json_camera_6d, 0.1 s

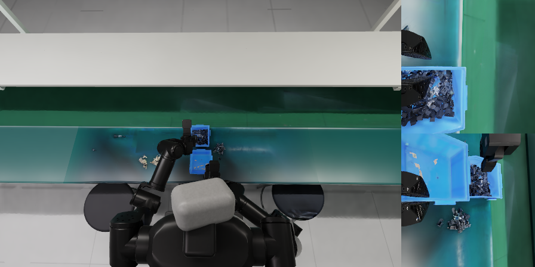R 56 179 1244, -1 -36 93, 100 3 3, 5. L -61 18 1359, 5 -18 98, 100 -1 -5, 28. Camera 1297, -2 -41 -91
{"right": {"position": [0.056, 0.179, 1.244], "rotation": [0.034, -0.933, -0.359, 0.999, 0.026, 0.025], "gripper": 0.005}, "left": {"position": [-0.061, 0.018, 1.359], "rotation": [-0.021, -0.983, -0.184, 0.999, -0.012, -0.050], "gripper": 0.028}}

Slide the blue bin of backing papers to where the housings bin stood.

{"right": {"position": [0.057, 0.179, 1.244], "rotation": [0.033, -0.932, -0.360, 0.999, 0.025, 0.027], "gripper": 0.000}, "left": {"position": [-0.061, 0.019, 1.339], "rotation": [-0.020, -0.983, -0.184, 0.999, -0.010, -0.051], "gripper": 0.028}}
